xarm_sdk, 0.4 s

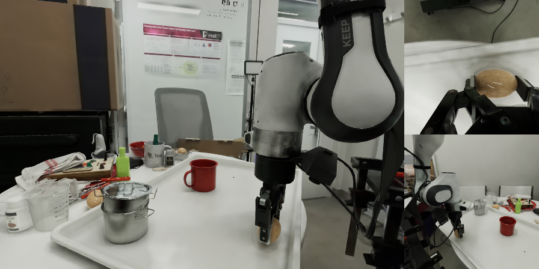R 379 50 26, 0 0 -100, 15 99 0, 64. Camera 346 475 297, 40 -90 -18, -91 -41 2
arm.set_servo_cartesian([379.4, 50.4, 25.6, -179.8, -0.1, 171.5])
arm.set_gripper_position(618)

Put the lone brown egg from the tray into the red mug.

arm.set_servo_cartesian([379.7, 47.7, 28.6, -179.8, -0.1, 171.4])
arm.set_gripper_position(223)
